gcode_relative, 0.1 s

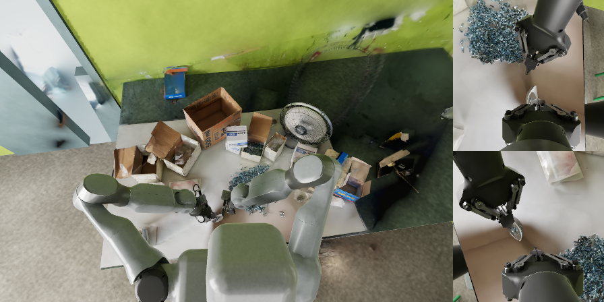R 311 -20 72, 3 17 -98, 97 -22 -1, 2. L 270 45 72, -5 -48 -88, -93 -29 21, 1. Camera 42 9 1288, 45 -2 -89, -1 -100 1

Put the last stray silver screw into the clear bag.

T1 G91 G1 X-4.8 Y10.6 Z4.2 A2.2 B-0.5 C1.1 S0.0
T2 G91 G1 X0.0 Y0.0 Z0.0 A0.0 B0.0 C0.0 S0.0
